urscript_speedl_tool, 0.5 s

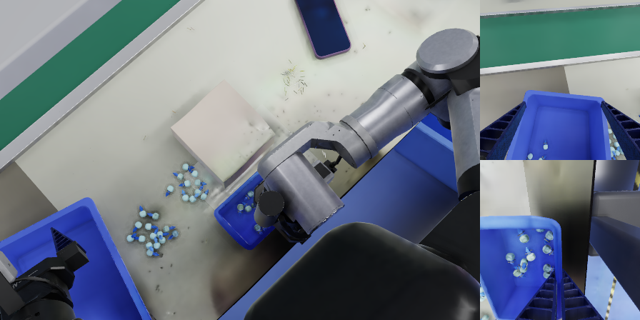R 71 1059 137, 0 100 0, 69 0 -73, 8. L -332 884 70, -45 58 68, 82 -3 57, 103. Camera 1104, 0 97 24, 100 0 0

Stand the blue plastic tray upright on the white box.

speedl(in_tool([0.002, 0.000, -0.127, 0.00, 0.00, 0.00]), a=5) # right
rq_move(255) # right
speedl(in_tool([0.000, 0.000, 0.000, 0.00, 0.00, 0.00]), a=5) # left
rq_move(0) # left
